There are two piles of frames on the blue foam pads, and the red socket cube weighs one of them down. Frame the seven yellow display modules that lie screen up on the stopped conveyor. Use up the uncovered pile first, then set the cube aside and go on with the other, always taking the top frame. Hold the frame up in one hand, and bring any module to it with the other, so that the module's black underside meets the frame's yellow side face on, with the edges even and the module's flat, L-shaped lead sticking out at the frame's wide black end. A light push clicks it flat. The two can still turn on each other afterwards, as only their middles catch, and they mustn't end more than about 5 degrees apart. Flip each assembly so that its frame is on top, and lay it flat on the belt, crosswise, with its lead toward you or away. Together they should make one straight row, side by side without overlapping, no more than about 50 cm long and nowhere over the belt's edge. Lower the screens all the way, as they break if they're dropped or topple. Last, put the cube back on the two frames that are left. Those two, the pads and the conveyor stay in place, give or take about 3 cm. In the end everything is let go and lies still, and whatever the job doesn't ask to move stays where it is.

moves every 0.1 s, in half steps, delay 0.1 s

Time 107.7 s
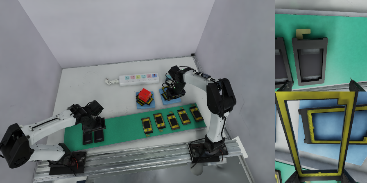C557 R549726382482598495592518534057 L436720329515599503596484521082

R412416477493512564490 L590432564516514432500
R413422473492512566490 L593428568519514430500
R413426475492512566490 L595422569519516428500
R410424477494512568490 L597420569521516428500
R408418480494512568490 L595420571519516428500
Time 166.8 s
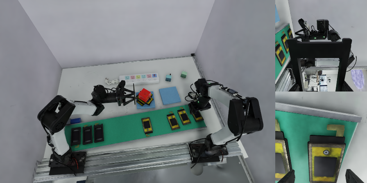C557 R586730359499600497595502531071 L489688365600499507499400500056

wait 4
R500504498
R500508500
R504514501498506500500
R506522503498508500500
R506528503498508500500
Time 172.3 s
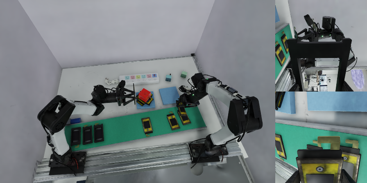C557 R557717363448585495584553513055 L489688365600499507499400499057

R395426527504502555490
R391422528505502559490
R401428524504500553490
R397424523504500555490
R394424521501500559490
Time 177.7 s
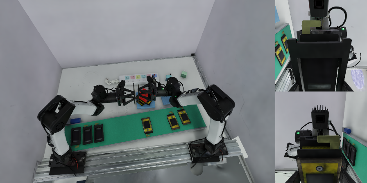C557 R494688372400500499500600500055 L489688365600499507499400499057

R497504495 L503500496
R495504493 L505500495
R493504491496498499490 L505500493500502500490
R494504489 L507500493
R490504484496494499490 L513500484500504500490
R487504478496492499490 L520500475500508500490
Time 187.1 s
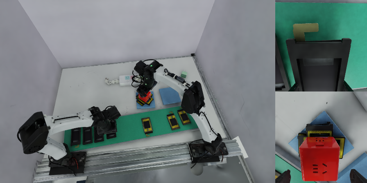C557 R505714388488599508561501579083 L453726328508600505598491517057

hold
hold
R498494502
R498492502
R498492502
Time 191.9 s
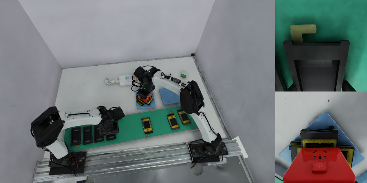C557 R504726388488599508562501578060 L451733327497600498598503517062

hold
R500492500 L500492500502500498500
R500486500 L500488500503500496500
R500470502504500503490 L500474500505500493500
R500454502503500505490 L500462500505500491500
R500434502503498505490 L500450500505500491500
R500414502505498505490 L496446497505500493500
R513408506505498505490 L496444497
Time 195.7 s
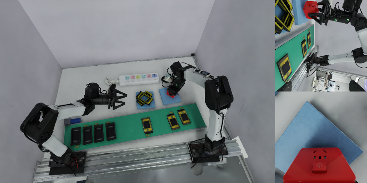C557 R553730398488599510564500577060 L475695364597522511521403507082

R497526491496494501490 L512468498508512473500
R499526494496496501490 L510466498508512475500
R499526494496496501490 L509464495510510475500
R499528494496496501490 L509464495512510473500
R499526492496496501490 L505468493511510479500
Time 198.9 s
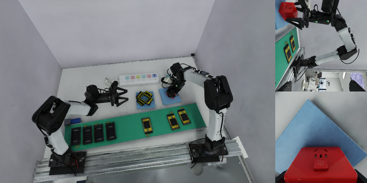C557 R553731398487599509563501578086 L478691368599502511502400504082

R500390502508500503500 L507476505509500495500
R496398499506500501481 L505480505507500497500
R494412497504500501481 L504490501
R470432481498500498487 L502494498
R444444467495500495500
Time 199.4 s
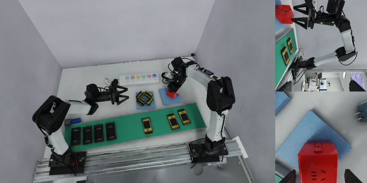C557 R552720399486598512563499578068 L479688369599500511500400501082

R419456460493500493500
R410472454492502489500
R418492455488506486500
R450500466488510484500
R454506469490510484500
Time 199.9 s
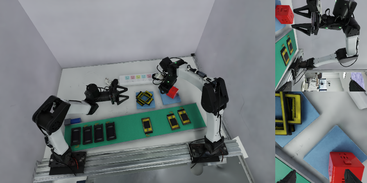C557 R535716393487599508559502581068 L479688369599500511500400501082

R452506469490510484500
R436510466492508485500
R446508470494506487500
R454512469494506487500
R465508477494508487500
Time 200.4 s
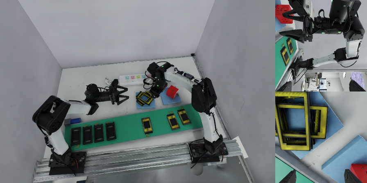C557 R523722387492600502559503580068 L479688369599500511500400501082

R466506483498508488500
R466506483498506488500
R475504480498504488500
R482498487499504490500
R489494490499506490500
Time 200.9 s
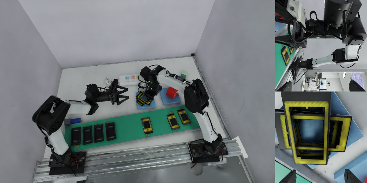C557 R515726384496600498561504580068 L479688369599500511500400501082

R493492491499504490500
R491492491501504490500
R490494488501502492500
R490496486499502492500
R493492491501502492500
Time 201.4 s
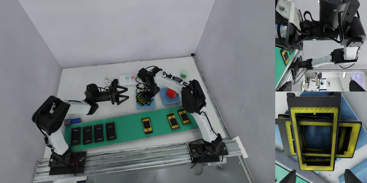C557 R513728382497600497561504579068 L479688369599500511500400501082

R497490495501504492500
R501486496501504492500
R503484496501502492500
R503484496501502492500
R505484495501502492500
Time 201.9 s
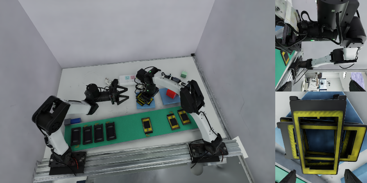C557 R512729382498600497562504578068 L479688369599500511500400501082

R505486495503502494500
R505492495
R505496497
R504496501
R504496501
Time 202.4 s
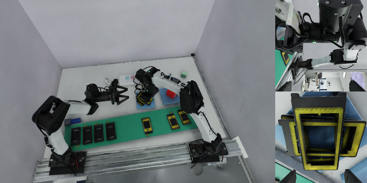C557 R512727382501600498563501578068 L479688369599500511500400501082

R502496500
hold
hold
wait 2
R500494502
R498492502
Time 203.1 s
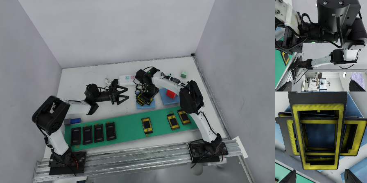C557 R513728381502600497563501578068 L479688369599500511500400501082

R498492502
R498492502
R498492502
R498494502
hold
hold
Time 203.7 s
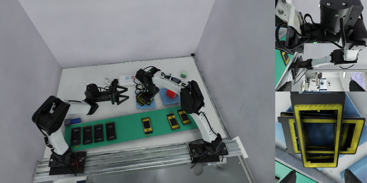C557 R513727381501600498563501578068 L479688369599500511500400501082

hold
R500508502
R498512502
R498520502498498500500
R498526502
R498528502
R500534500
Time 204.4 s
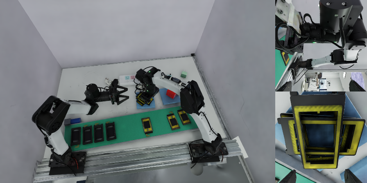C557 R513727382501600498563501578068 L479688369599500511500400501082

R500538500
R500538500
R500534502
R500532502
R500528500
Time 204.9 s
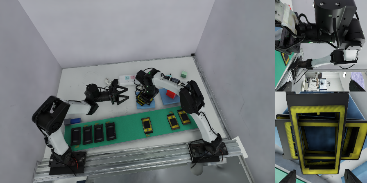C557 R513730382500600498563501578068 L479688369599500511500400501082

R500526500
R502524500
R502524498
R502524498
R502524498
R502522498
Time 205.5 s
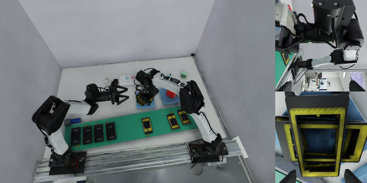C557 R512730382500600499562501578068 L479688369599500511500400501082

R504522499
R504516499
R502508498
hold
hold
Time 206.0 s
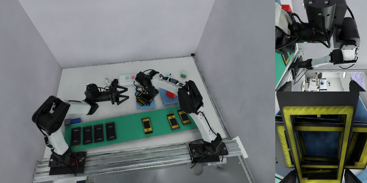C557 R513733381502600497562501579068 L479688369599500511500400501082

hold
R500498500502500500474
R500498500502500500474
R500498500500500500483
R500496502500500500486
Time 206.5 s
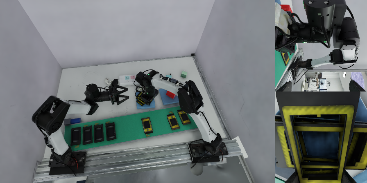C557 R513734381502600497562501579057 L479688369599500511500400501082

R500496500500500500486
R500496500502500500486
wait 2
R500492500
R500488500502500502490
R500474500503500505490
R500462500503500505490
R500448500505500505490
R500434502505500505490
R496422501505502509490
R494412501502504512490
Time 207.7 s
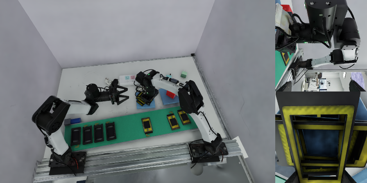C557 R513733381502600497562501579057 L479688369599500511500400501082

R488410498496508524490
R483412491491514533490
R480418483486518542490
R481424481481524548490
R478434472478524551490
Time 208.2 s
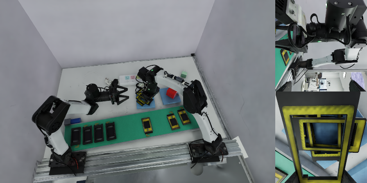C557 R512722379488599492565514575057 L479688369599500511500400501082

R469438475478526555490
R463438478477526557490
R456432481479526560490
R456428485479526562490
R456428485479526562490
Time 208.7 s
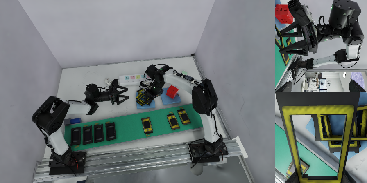C557 R511718374465592483569538562057 L479688369599500511500400501082

R456426485479526562490
R455424487481526562490
R455422487480526564490
R455418489480524564490
R455414493480524566490
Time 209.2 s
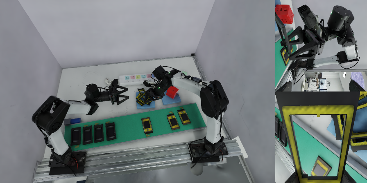C557 R508713370439576479564563543057 L479688369599500511500400501082

R454412495482524566490
R456412495482524566490
R458410494482522566490
R458404498484522566490
R460402500486522567490
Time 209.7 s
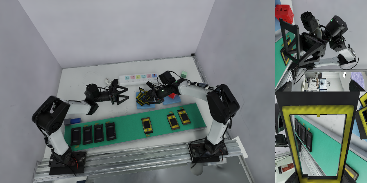C557 R504708366417554483550584521057 L479688369599500511500400501082

R462400498486520567490
R464396497488520569490
R463392492490518567490 L506502501
R462388486492516568490 L512502502
R465394489500508555490 L512500502
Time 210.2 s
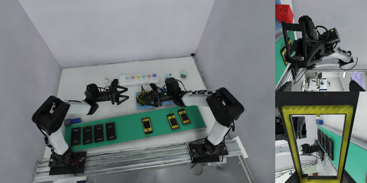C557 R500702364403524494524597499057 L479688369599500511500400501082

R464406495503506545490 L518500505
R467428501503506533490 L519500511
R468452497500506526490 L520500513
R471466494499506520490 L520504513
R478474497500504516490 L516512515
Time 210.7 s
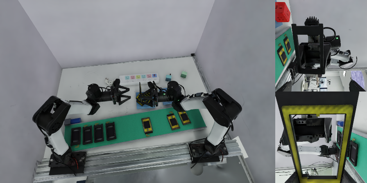C557 R495692362400506497506600497057 L482686368600499510499400499082

R480476499502504512490 L514516514496496501500
R478478501504504511490 L514516514495496503500
R474482500505502509490 L514514514
R476482498505502509490 L512512514
R479480503505502509490 L510514514
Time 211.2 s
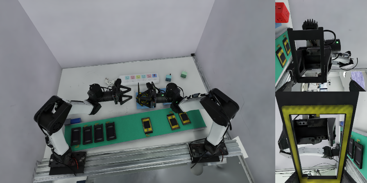C557 R493692362400505498505600495057 L484686368599498510499400499082

R485474506507502509490 L506518513495498503500
R487472506509500509490 L506518511495498503500
R487472504509500509490 L506518511495498503500
R485472504509500509490 L506516511
R487472504509500509490 L504514511
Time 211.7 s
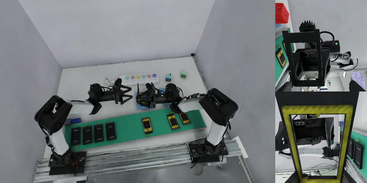C557 R492692362400504499504600495057 L485686369599499511499400499082

R489476504507500507490 L503512507
R495484503503500505490 L500506502
R498494502
hold
hold
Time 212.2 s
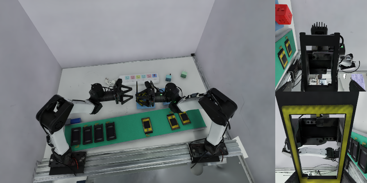C557 R491689362400501499501600498057 L485688370599500511500400501082

hold
R497502495 L503500494
R495502491500498500490 L507498491500502500500
R492502485500496500490 L513500484502504500500
R490502482 L515500482502506500500
R494502487500496500490 L510498485
R494502487 L508498487502506500500
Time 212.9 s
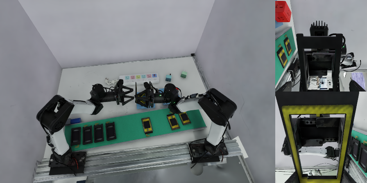C557 R489689360400501497501600498057 L487688368600500509500400500082

R494502487500496500490 L508498485
R494502485 L509498483500506500500
R492502483500494500490 L509496481500508498500
R494502485 L509496483500508498500
R498502490 L504496488500506498500
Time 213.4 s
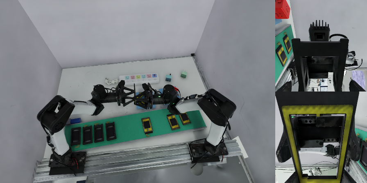C557 R488689358400500495501600498057 L488688366600500507500400500082

R499502494 L503496490
L501496492
L501496492
L501496492
L501496492
L501496492
L501496494
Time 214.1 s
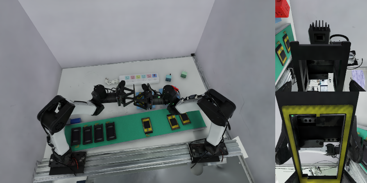C557 R487689357400500494500600498057 L489688365600500506500400500082

L501496496
hold
hold
hold
hold
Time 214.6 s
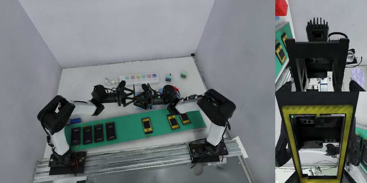C557 R487689357400500494500600499057 L489688365600499505500400499082

hold
L500500502500500502460
L500500500500500502460
L500500502500500502472
R502504500 L500500500500500500486
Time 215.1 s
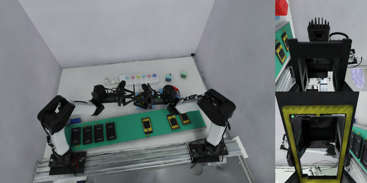C557 R487689357400500494500600499057 L489688365600500505500400500056

R502504500 L500500500500500500486
R502504500 L500500500500500500486
R502504500
R500504500
R502504500
hold
R500504500498500498516
R500504500498500498516
R500504500498500498513
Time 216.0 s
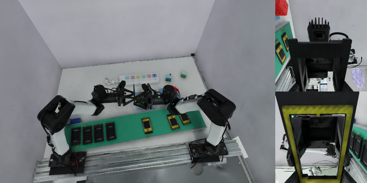C557 R487689357400500494500600499064 L489688365600500505500400500056

R502504500
hold
hold
R506500503
R511500506
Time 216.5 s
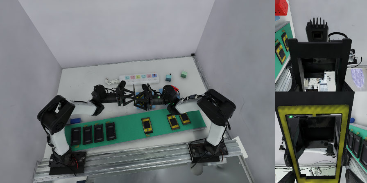C557 R487689357400501494501600498071 L489688365600500505500400500056

R531500511500498498500
R547500513
R568506516504498488500
R581512512507498479500 L500496500
R585518501513496468500 L500496500
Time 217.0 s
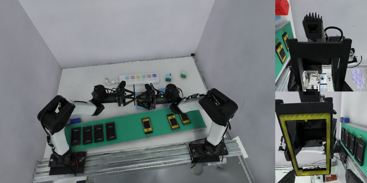C557 R494692360400505495505600495071 L489688364600500505500400501056

R584524490516494460500 L500496502
R585544484513492451500 L500496500
R588562481508494445500 L500496500
R590566481507492440500 L498496502
R589556485509492441500
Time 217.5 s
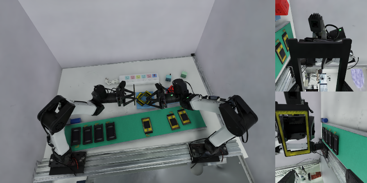C557 R509698360405530496530595502071 L489688364600500505500400500056

R591548489513494441500
R593546490515496442500
R597548488515496442500
R597544490515496442500
R598540496517496442500
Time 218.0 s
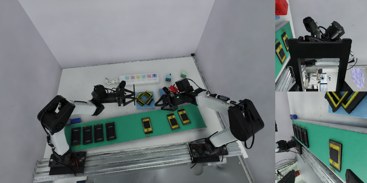C557 R525709357420560496560580506071 L489688364600500504500400500056

R597538498517496442500
R597536500517496442500
R597534502517496442500
R598532507517496442500
R598530509517496440500
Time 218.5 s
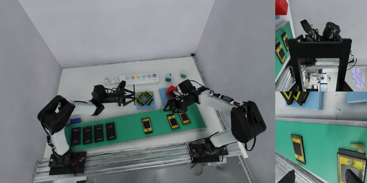C557 R543720355448586499585552512071 L489688364600500504500400500056

R596528508517498442500
R590526507516498448500
R578522506513500455500
R569520500510500461500
R561520497507500467500
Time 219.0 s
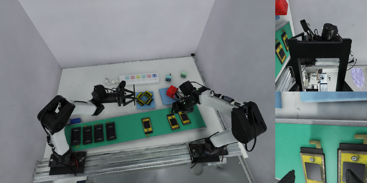C557 R555725357472596505595527517071 L489688364600500504500400500056

R555516496506500471500
R547512495504500476500
R541508496503500478500
R535504497503500482500
R533506495503502482500
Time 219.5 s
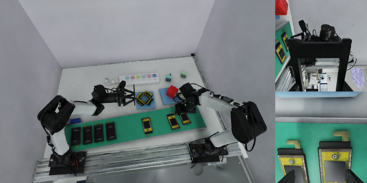C557 R562728357485599508597514518071 L489688364600500504500400500056

R533508493502502484500
R533508493500502484500
R527504494502502486500
R520500499501500490500
R517498496501500492500
